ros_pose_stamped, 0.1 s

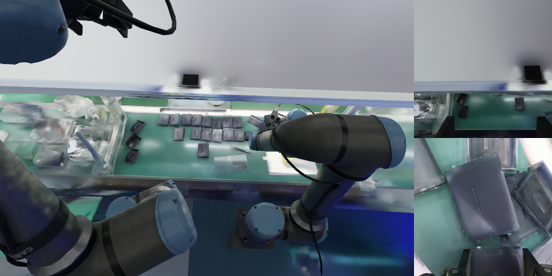R 482 -412 22, 36 -5 -93, 80 -49 34, 56. L 264 177 741, 50 1 -87, -1 -100 -2, 88. Camera -135 -45 1023, 49 1 -87, 4 -100 1
right_pose: {position: {x: 0.4818, y: -0.4117, z: 0.0222}, orientation: {x: 0.852, y: 0.491, z: 0.145, w: 0.114}}
right_gripper: {position: 0.0556}
left_pose: {position: {x: 0.2641, y: 0.1766, z: 0.7405}, orientation: {x: -0.966, y: 0.008, z: -0.257, w: 0.007}}
left_gripper: {position: 0.0876}

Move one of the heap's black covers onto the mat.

right_pose: {position: {x: 0.4814, y: -0.4117, z: 0.0258}, orientation: {x: 0.852, y: 0.491, z: 0.145, w: 0.114}}
right_gripper: {position: 0.0462}
